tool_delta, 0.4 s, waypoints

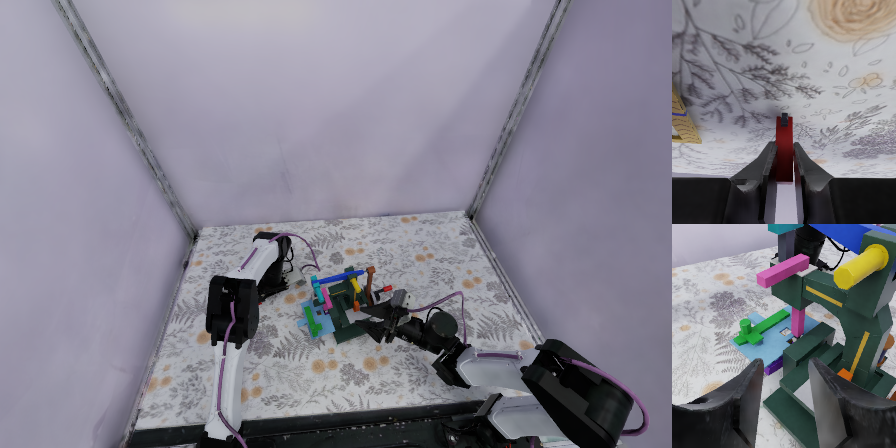R 54 706 355, -91 -8 40, 40 -1 92, 36. L -267 849 490, -23 97 -12, 43 0 -90, 11. Camera 879, -1 72 70, 100 2 0

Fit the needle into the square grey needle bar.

R500500500500500500501 L516535458488552491489
